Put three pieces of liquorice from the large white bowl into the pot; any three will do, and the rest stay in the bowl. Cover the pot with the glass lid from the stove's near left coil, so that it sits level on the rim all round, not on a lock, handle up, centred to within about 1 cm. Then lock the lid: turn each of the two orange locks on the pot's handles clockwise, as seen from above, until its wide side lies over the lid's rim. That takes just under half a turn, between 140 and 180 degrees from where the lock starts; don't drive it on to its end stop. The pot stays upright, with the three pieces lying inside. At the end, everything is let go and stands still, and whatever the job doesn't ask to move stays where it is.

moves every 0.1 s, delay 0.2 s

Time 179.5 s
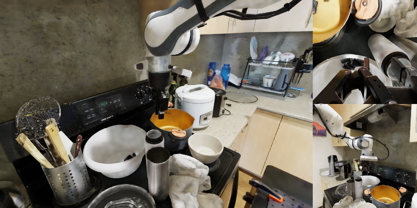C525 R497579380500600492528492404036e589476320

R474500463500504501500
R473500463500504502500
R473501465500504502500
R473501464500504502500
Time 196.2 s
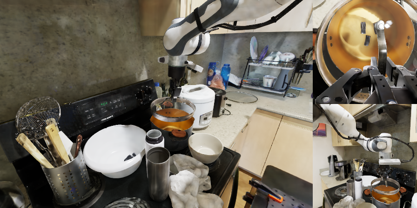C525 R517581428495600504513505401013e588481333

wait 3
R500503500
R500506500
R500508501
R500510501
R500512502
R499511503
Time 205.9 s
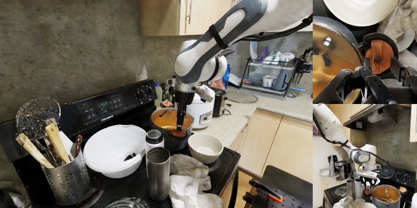C525 R520600395491600497480495402034e594475321

R497509501
R498507500
R499506500
R499503499
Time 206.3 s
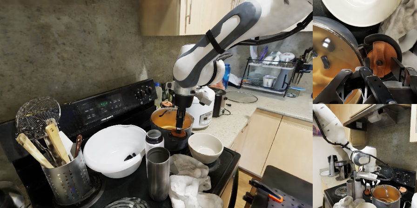C525 R520603395491600497479495402034e593476322

R500501499
R500499499
hold
R500498499501498501492
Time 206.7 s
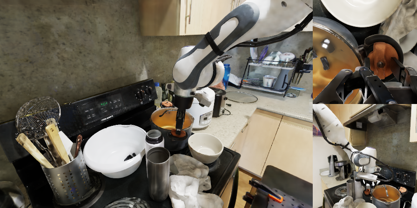C525 R520604395491600497479495402033e592476323

R500498499501498501492
R500498499500498501494
R500498498
R501498499
R501498499
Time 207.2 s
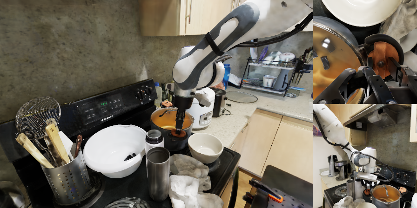C525 R519604395491600497479495402025e592476323

R501498499
R501498499
R501498499
R502499499
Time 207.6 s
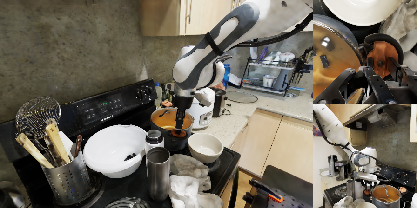C525 R519604395490599497481495402025e593476322

R501500499500500500474
R501500500500500500474
R501500500500500500478
R501500500500500500487
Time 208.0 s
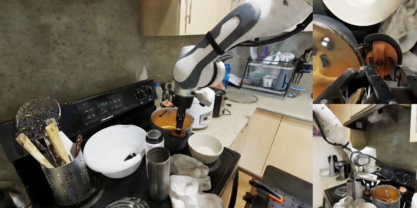C525 R520604395490599497481495402012e593476322

R501500500500500500487
R501500500500500500487
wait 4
R500500500498520499490
R500500500496540499490
R500500500495557498490
R500500500494565498490
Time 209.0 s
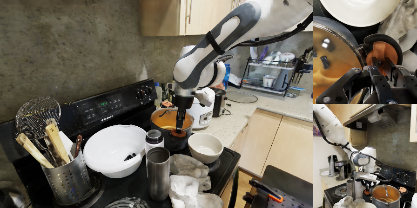C525 R520604395490599496468493405012e593476322

R500500500494568498490
R499500500494570498490
R498500500494570498490
R498500500494570498490
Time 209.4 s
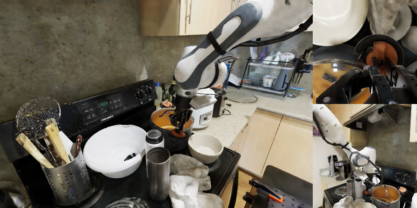C525 R520604395490599496413489452012e594475321

R498500500494570498490
R497500499494570498490
R497500499495570497490
R497500499495570497490
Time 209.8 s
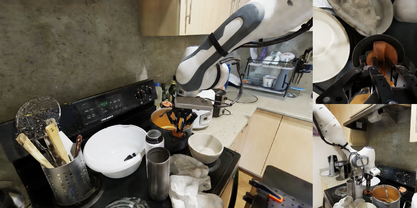C525 R521604395489599496401489511012e594475321

R497500499495570497490
R497500499495570497490
R497500500494570497490
R497500500494570497490
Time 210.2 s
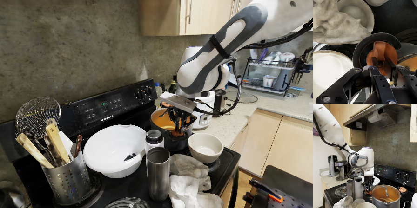C525 R521604395489599497438495578012e594475320

R497500500496550497490
R497500500498530498490
R498500500499515498490
R498500501500508498490
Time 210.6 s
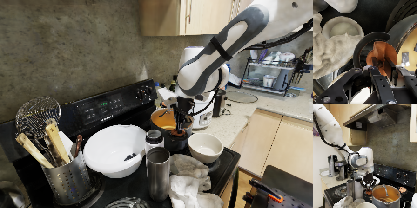C525 R520604394489599498478500598012e594475320

R498500501500505498490
R498500501501503498490
R498500501
R498500501
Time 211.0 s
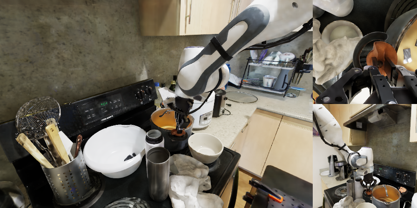C525 R520604394489599498484500599012e594475320

R498500501
R498500501
R498500501
R498500501
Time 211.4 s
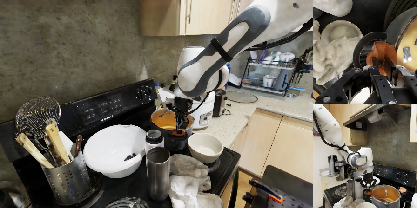C525 R520604394490599499485500599012e594475320

R498500502
R498500502499500500515
R498500502500500500515
R498500502500500500515
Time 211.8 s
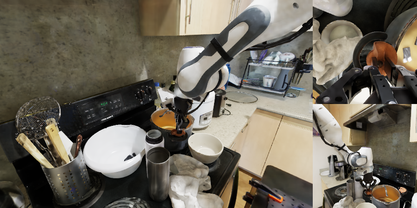C525 R520603394490600499485500599016e594475320

R500501500500500500507
R502503499
R502503499
R502502499
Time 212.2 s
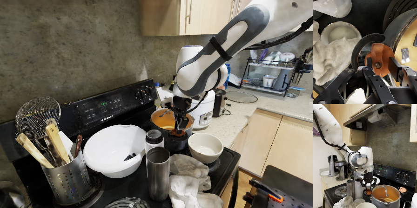C525 R519603395490600499485500599028e593475320

hold
hold
hold
hold
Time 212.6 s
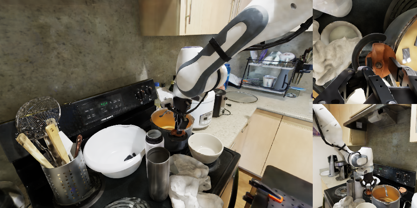C525 R520602395491600499485500599028e595475319

R503478501
R505457501
R505452504500492501500
R505453505501484501500
R505465508502477501500
R505477511502473501500
R503486516502471501500
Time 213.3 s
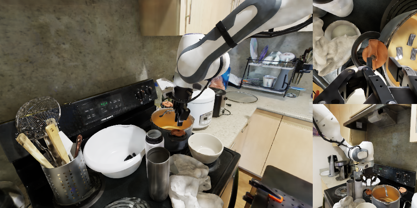C525 R520591396490599498475499597028e598473317

R501491519502470501500
R499494521501470501500
R496497522501471501500
R495500523501471501506
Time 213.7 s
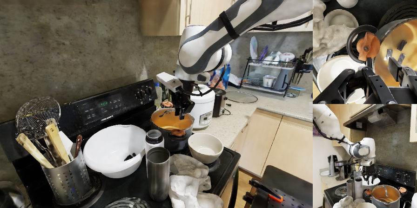C525 R521587400490600499450496587028e599473317

R494501524501470501506
R494502524501470501500
R493501525501470501500
R493501525501470501500
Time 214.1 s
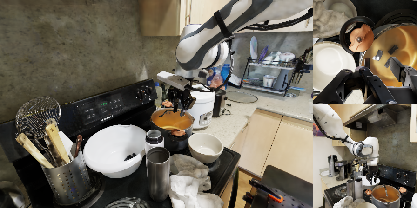C525 R521587407491600499426494567034e596474320

R493501525502470501500
R493501525502470501500
R493501524502470501500
R493501524502470501500
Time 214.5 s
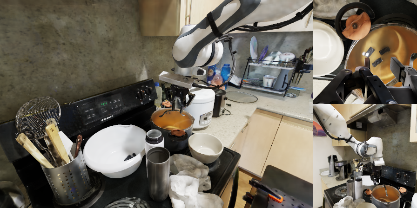C525 R520587412491600499412493547034e593476323

R493500524502470501500
R493501524502470500500
R492501524502470500500
R491501524502470500500
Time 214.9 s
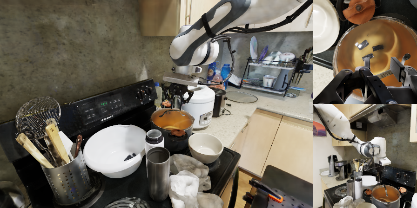C525 R519587419492600500402492521034e590478327

R491501524502470500500
R491501524502470500500
R492501524502470500500
R492501524503470500500
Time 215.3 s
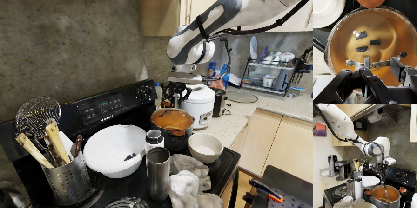C525 R518587426494600501401494489034e587480331

R492501525503470500500
R492501524503470500500
R493501525504470499500
R493501525504470499500
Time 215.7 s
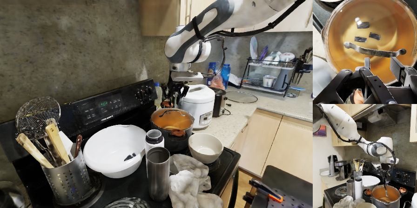C525 R517587432494600503407495463034e585482334

R494501525504469498500
R494501526505469498500
R494501526505469498500
R494501526505470497500
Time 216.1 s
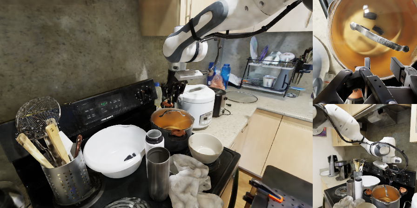C525 R516587438494600506421499439034e583485338

R495501526505470497500
R495501526505470497500
R494501526505470497500
R494501526505470497500
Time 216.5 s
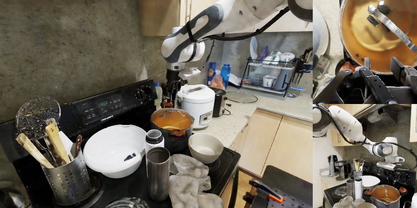C525 R515587443494599509438504422034e582487341

R494501526505470497500
R494501526506470497500
R494501526506469497500
R494507525504477498500
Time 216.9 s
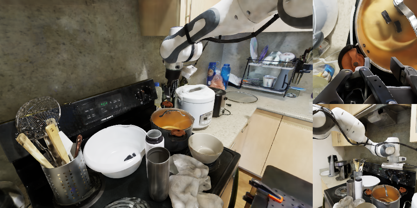C525 R514587450495599513464511407034e581490345

R494511524503485499500
R494514522502491500500
R494514520501494500500
R493512518501495501500
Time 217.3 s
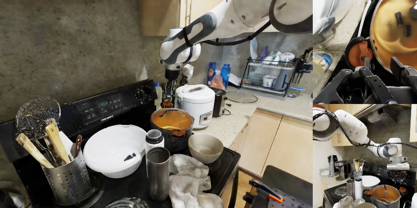C525 R514589455495599515476513404034e580493348

R493510516501496501500
R494508514501496501500
R494508514501496501500
R494507513501496501500
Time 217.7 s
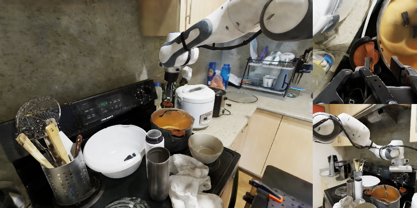C525 R514592458495599515477513404034e579496350

R494506511501496501500
R495504509501497501500
R495502507501497501500
R496501506501497501500
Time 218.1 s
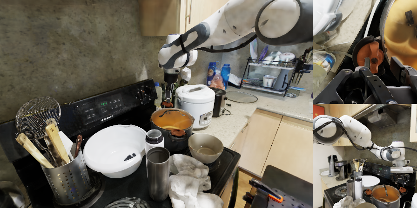C525 R513594459495599515477513404034e578498352

R496500506501497501500
R496500505501497501500
R497501505501497501500
R498501504
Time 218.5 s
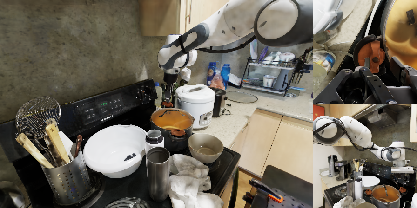C525 R513594460494599515478514403034e578498352

R499501503
R499501502
hold
hold
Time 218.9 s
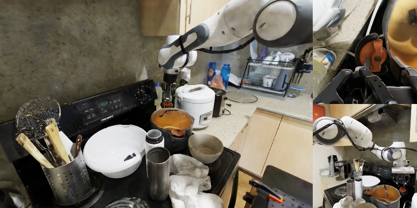C525 R512594461494599515480514403034e578499353

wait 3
R500505500
R499510501
R499513502
R499512502
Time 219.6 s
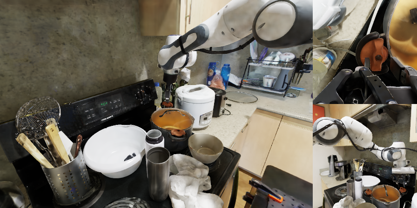C525 R512595461493599516480514403034e577499353

R499511502
R499510502
R499509502
R499507502
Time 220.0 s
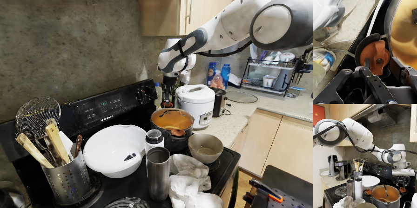C525 R512599462494599516480514403034e577501354

R500506501
R500503500
R500500500
hold
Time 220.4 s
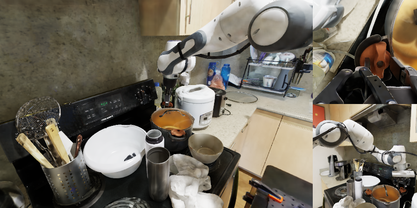C525 R512601462494599516480514403034e576501355

R500498499
R500498499499500500492
R501498499499500500492
R501498499499500500494
hold
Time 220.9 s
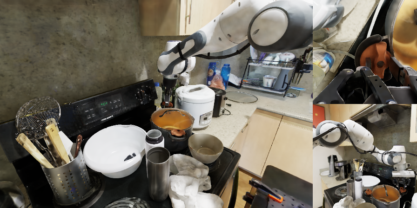C525 R512601462494599516480514403025e576501355

hold
R501499498
R500500498
R500500498
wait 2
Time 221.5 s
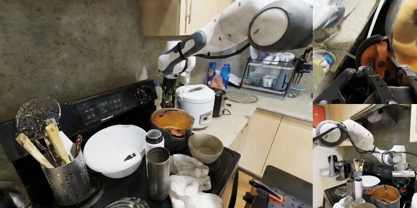C525 R512600462494599516480514403025e577501355

R500500499500500501474
R500500500500500501474
R499500500500500501478
R499500500500500501487
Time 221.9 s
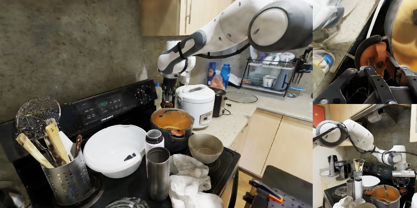C525 R512600462494599515480514403013e577501355

R499500500500500501487
R499500500500500501487
hold
hold
hold
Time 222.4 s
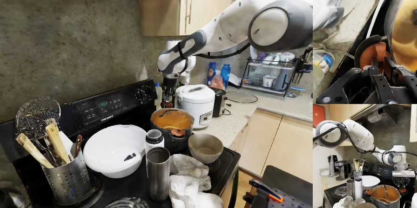C525 R512600462493599515480513403013e577501355

hold
R499500500499520503490
R499500500498540506490
R500500500497556509490
R500500500497564509490
